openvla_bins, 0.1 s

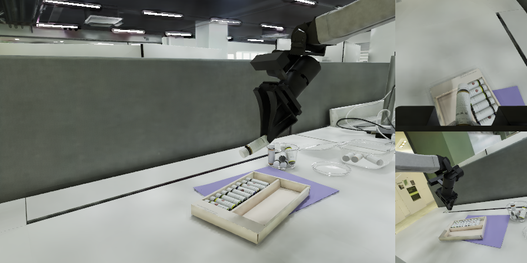R 164 12 592, -66 73 -14, -39 -19 90, 20. Camera 330, -3 -98 -21

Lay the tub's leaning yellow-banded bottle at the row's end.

127 136 127 129 118 124 26
